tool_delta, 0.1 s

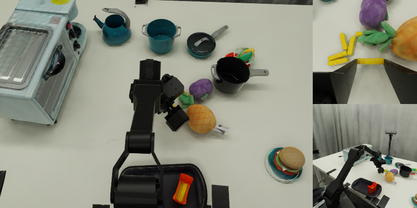R 43 726 405, 38 84 37, 60 8 -80, 49. Camera 769, 0 87 49, 100 0 0

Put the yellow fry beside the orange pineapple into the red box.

R507530450497489517496
